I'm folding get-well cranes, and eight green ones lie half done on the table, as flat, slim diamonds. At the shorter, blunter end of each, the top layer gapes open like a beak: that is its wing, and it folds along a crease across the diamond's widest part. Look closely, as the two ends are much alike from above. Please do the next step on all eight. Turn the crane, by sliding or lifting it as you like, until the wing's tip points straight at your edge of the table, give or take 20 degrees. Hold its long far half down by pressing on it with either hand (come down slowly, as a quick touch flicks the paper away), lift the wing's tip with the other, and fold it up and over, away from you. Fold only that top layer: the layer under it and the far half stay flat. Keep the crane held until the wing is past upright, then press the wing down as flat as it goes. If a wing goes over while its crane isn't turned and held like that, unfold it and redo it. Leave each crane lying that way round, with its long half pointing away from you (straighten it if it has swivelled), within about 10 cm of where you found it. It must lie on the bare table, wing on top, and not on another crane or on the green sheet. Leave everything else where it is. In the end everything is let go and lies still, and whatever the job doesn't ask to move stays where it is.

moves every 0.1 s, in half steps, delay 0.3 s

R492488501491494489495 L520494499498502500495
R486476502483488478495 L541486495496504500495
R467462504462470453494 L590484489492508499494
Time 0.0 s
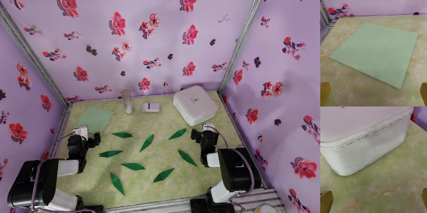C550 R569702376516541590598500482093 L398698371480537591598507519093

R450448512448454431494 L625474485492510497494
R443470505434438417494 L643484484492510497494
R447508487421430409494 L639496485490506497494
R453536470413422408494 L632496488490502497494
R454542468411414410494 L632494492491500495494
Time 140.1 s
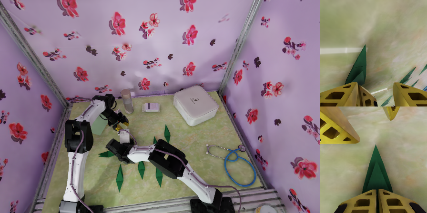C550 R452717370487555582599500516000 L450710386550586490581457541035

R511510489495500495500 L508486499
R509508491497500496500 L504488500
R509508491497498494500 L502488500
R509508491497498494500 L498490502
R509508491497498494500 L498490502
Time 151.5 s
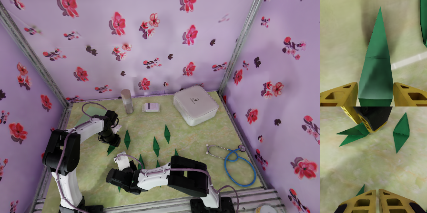C550 R454707329463558572589499546000 L434718362500600505598501479035

L487512506496470501500
L489502509500484502523
L489496509500490500523
R487500506 L488474513502492500514
R476500515 L488452515
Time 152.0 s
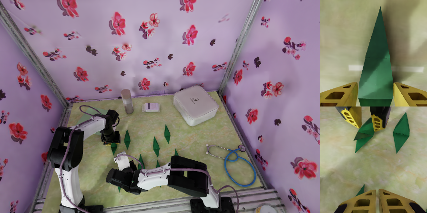C550 R454707329463558572589499546000 L434721364499600502599501517040

R444502531 L494448519497494490495
R413502548 L497448522493494477495
R404504558 L501456524483492456494
R414508558 L507468523474494436494
R440510543 L516480520467496425494
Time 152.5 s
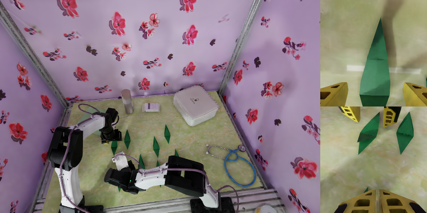C550 R450708331463558572588498547000 L433718367500600503598499520055

R458510529 L525484513466500419494
R476504515 L532480500470502432494
R482500512 L535474492477504443495
R487496510 L530470484485506462500
R487496510 L522470487489506474500
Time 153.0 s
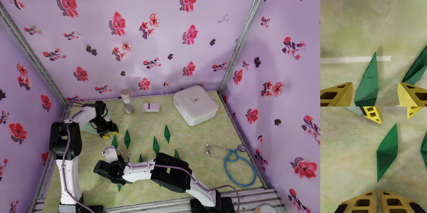C550 R437710339463558572589499546000 L432716376534594494590469530044

R487496510 L512474487492504483500
R489496511 L507478491494502487500
R491496509 L503482490493502489500
R495498507 L503484490493502491500
R498500504 L501488492495500493500
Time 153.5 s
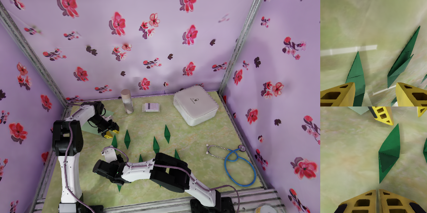C550 R436710339463559572588498547000 L436715376549586488585457531041

L501492492497500496500
L501496494
L500498496
hold
hold
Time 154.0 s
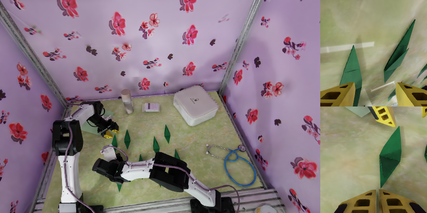C550 R435710340463558572588499547000 L436713375552584486583454531041

hold
R503508488 L502510496496500500500
R507518479 L507522491492502501500
R506528481 L505528489492502501500
R509536491 L505530489490502501500
R504534499 L505524493494502501500
R501528504 L507520495494502501500
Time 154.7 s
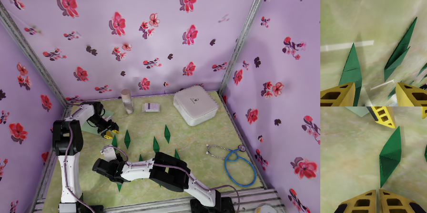C550 R436710340463558572588498547000 L436714374553583484583454532041

R501518508 L507518495
R499510510 L504516497
R499506510 L504514499
R501504510 L504512499498502500500
R499502506 L506512499
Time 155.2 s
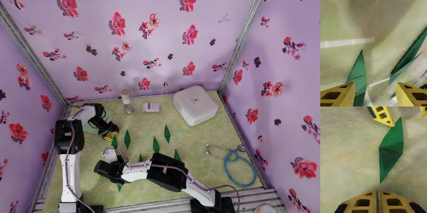C550 R436715340463559572588498547000 L436717373553583481583455534041

L506510499
L506508501
L506508501
L506508501
L504508500
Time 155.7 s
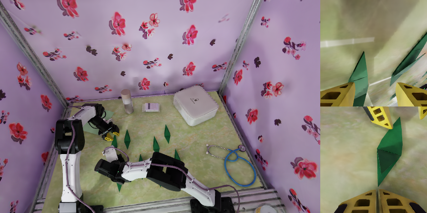C550 R436716341463559572588498547000 L436718373553583480583455534041

R504506500 L504508500
R506508499 L502508500
R506508499 L502508500
R504504500 L502508500
L502506500
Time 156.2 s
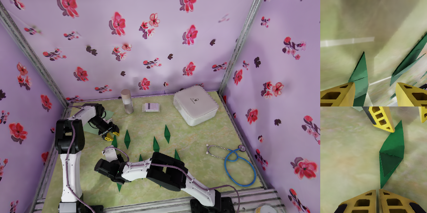C550 R435715342462558572588499547000 L436718373553582480583455534041

L502506500
L502506500
R499502506 L500506500
R498502514 L500504502
R497500522
R495496526
R489482525
R483468524503498506500
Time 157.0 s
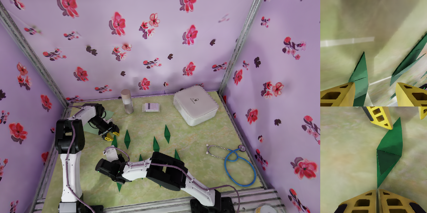C550 R437717343463559572588498547000 L436718373553582479583456534041

R477458525503498508500 L500504500
R474452531505498509500
R471448539505498509500 L500504500
R472450545507498509500 L500504502
R476464549507498507500 L500504502
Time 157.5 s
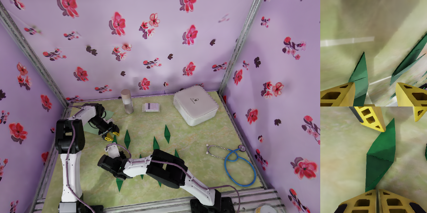C550 R438717347464559572588497547000 L436718373553582479583455534041

R478478550507498505500
R478490546505498505500
R477492539505498507500
R476490531505498509500
R475490523505498509500 L500504502
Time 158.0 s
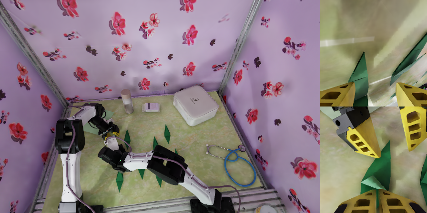C550 R436714357464557574589497546000 L436718373553582479583455534041

R476486517503498508500
R476482513503498510500
R479482509503498508500
R483484508503498508500 L500504502
R483484508501500506500 L496490503502500502500
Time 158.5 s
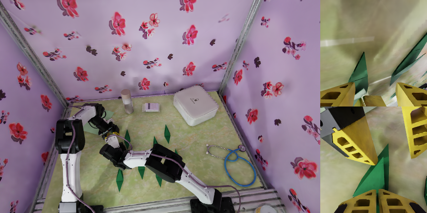C550 R435717360463556574588496547000 L436718373553582479583455534041

R485484506501500506500 L491478507506500501500
R485484506 L478462515502500502500
R487484506 L465448522
R487488504 L447404507511498507507
R492492503500500504500 L430366479519496512507
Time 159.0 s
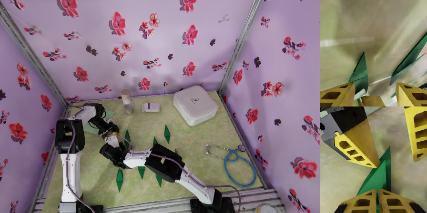C550 R434717361462555574588497547000 L436718373553582479583455534041

R494502501496500500500 L404354446539492523505
R498508500 L390340432564492532500
R500512500494500497500 L392372428580492538500
R504514497493500495500 L397414451591494544500
R509514495493500495500 L421490474578496538500
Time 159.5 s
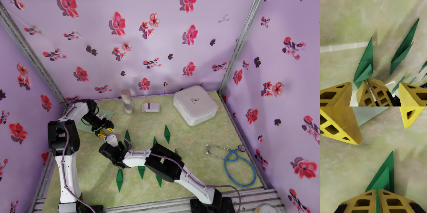C550 R432716362461554574588499547000 L425703369549586491584455530048

R511512493494502497500 L438542496562496532500
R511510493 L455534523547498524500
R509510493 L465502538538498519500
R511510493 L470464547534496516500
R511510493 L473460537529496514500
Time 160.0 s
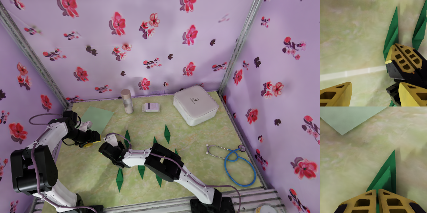C550 R432717362461556573588499548000 L415702355537591519589460519048

R511510493 L477462523523496513500
R509510493 L480462518521496511500
R511510493 L482466514517496508500
R509510493 L487474506511496505500
R509510493497500494500 L494490501
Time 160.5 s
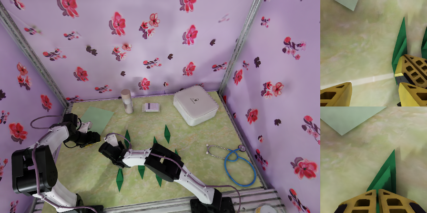C550 R432717362461556573588500547000 L413703359533590527591462515048

R509510493497498494500
R509510493497498494500 L500504496
R509508495499498494500 L502504496
R507506495
R504506497
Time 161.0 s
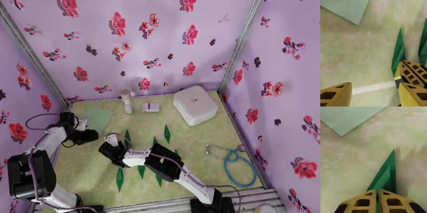C550 R432717362461556573589501547000 L411699361530589534592464514048

R504506497
R504506497
R502490498500498498500 L495468491507500507512
R498474500502498502500 L488436482516500514512
R496448501503500504500 L475424459536498533507
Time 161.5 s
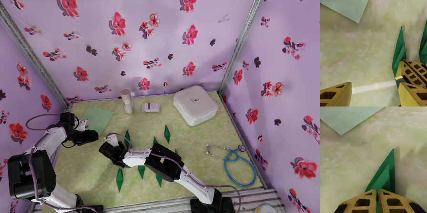C550 R433717362461556573588501547000 L411700361530589534592464514048

R492424503505500509500 L464430435548498548500
R507394505505502511540 L456474430552498555500
R521364507504504513540 L448500451551498557500
R562346508506508519540 L452532482542498548500
R593340514505512523520 L458546501533498538500
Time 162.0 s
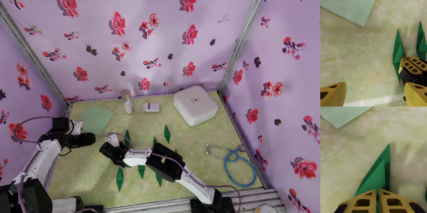C550 R435717360464560571588497547009 L408689352516584551597476509059

R623368515505518525511 L469522520525500525500
R627396518503520525500 L476494527522500519500
R623420513503518523500 L482470534521500513500
R620430511503516523500 L487474527515500510500
R617426513505516523500 L490484517509500507500
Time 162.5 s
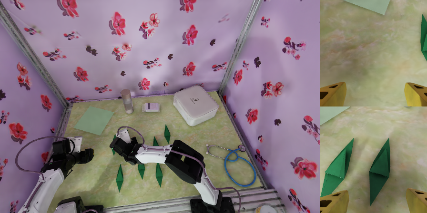C550 R462702357471566570591495542059 L403699343499576565600496507059

R617420515507518525500 L490488513507500507500
R617420517509518523500 L493490511505500505500
R617428515509516521500 L495494507
R619436515510514519500 L498498504
R621442513508512515500
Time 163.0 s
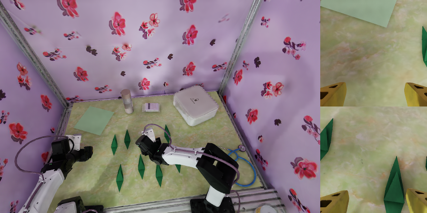C550 R494699355480570568595496531059 L402696346496572570600499507059

R623444513511510511500
R621446513511508509500
R623452513511506507500
R625458514511504505500
R625464514512502503500
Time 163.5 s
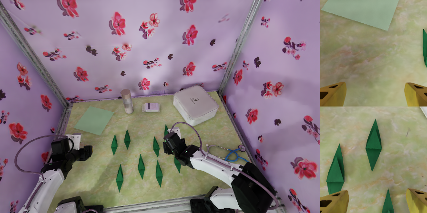C550 R523696353488573568598500518059 L402695347495571570600499507059

R623468513512500501500
R609472518514496500500
R596476520516492498500
R561470526520486499500
R536462533525484497500
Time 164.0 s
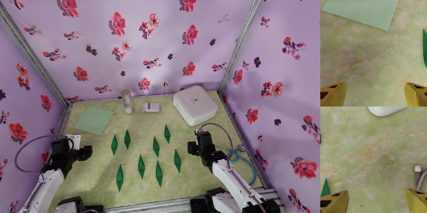C550 R559698349499577564600501500059 L402695347495571570600499507059

R509450541527482497500
R500446544529486496500
R498444546529488496500
R500446546527492495500
R502446547527494495500
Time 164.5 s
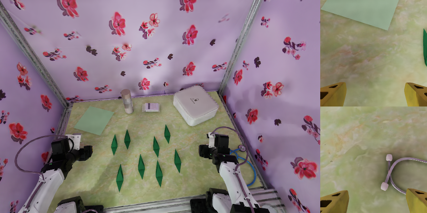C550 R569702347497579561600503500059 L402695347495571570600499507059

R502446547527494495500
R504446547527496495500
R504448545527498495500
R505452541523498495500
R504460533519500496500
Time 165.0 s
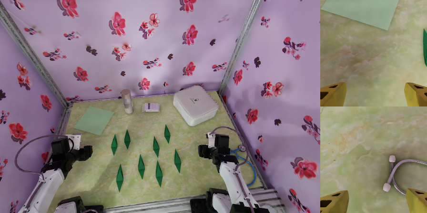C550 R568701347495579562600503504059 L402695347495571570600499507059

R503472521512500498500
R501488508506500499500
hold
hold
R500504498
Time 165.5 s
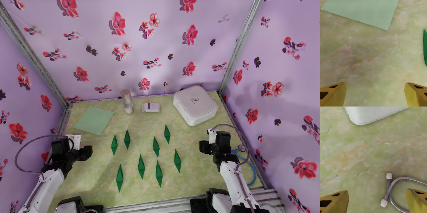C550 R568695353496571570600500505059 L402695347495571570600499507059

R500504498
R500504498
R500504498
R500504498
R500504498
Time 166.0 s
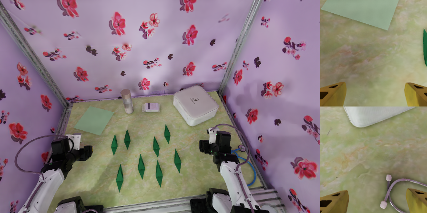C550 R568695353496571570600500505059 L402695347495571570600499507059

R500504498
R500504498
hold
R500504498
R500504498
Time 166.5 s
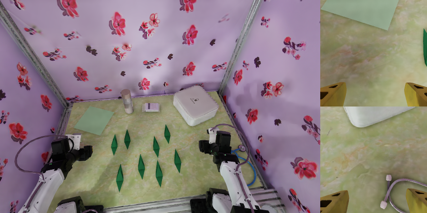C550 R568695353496571570600500505059 L402695347495571570600499507059

R500504498
hold
hold
hold
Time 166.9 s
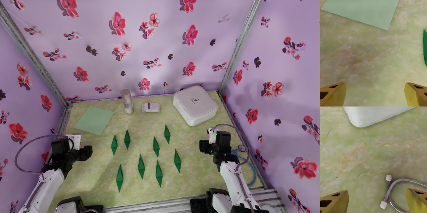C550 R568695353496571570600500505059 L402695347495571570600499507059

done
